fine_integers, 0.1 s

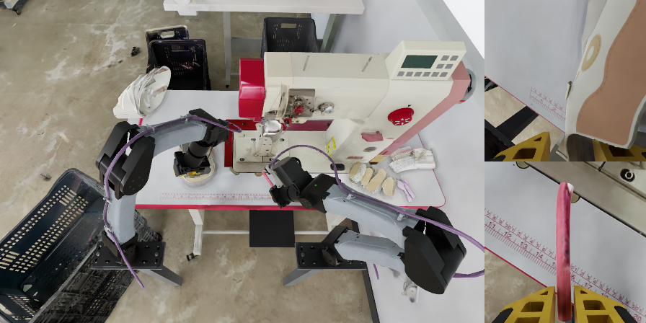R 192 -150 73, 41 26 -88, 54 -84 1, 10. L 254 156 75, -10 42 -90, 36 -83 -43, 30. Camera -157 -19 862, 50 -2 -86, 0 -100 2
19185,-15033,7329,-28000,-8292,-7271,995,25355,15638,7524,-26450,-5203,307,2991

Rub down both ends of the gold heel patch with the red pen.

18892,-18848,4840,-27769,-9462,-6196,0,25795,14495,10700,-27643,-5036,-837,3036
